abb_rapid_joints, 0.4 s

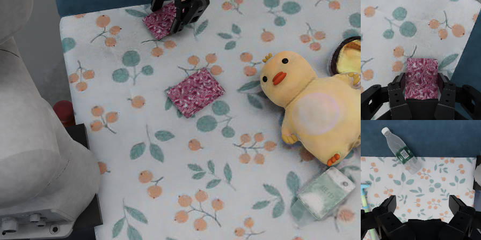R joints -1 -42 -1 -154 0 113 45, 327 -260 316, 1 0 -100, -100 2 -1, 85. L joints 16 19 25 -144 -1 140 155, 246 514 21, -36 -15 -92, -38 92 0, 52. Camera 153 -8 769, 8 38 -92, 97 -23 -1
T_ROB_R: MoveAbsJ [-0.8,-41.7,-1.0,-154.2,-0.4,113.0,44.6], vmax, fine, tool0;
T_ROB_R: g_MoveTo 84.9;
T_ROB_L: MoveAbsJ [15.9,19.2,25.4,-144.3,-1.0,139.6,155.3], vmax, fine, tool0;
T_ROB_L: g_MoveTo 52.2;

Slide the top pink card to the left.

T_ROB_L: MoveAbsJ [20.2,18.6,21.5,-144.2,1.3,139.7,153.5], vmax, fine, tool0;
T_ROB_L: g_MoveTo 65.0;
